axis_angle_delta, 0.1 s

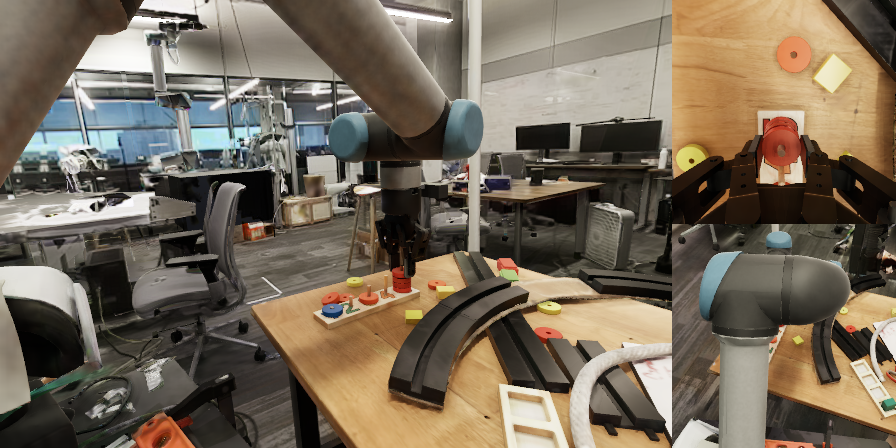R 652 230 66, -1 0 -100, -8 -100 0, 33. Camera 162 -228 302, 58 79 -22, 80 -60 -5

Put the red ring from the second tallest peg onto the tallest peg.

position: 0.0 0.0 -0.1; rotation: -0.15 0.25 -0.96 0.1; gripper: 2.1
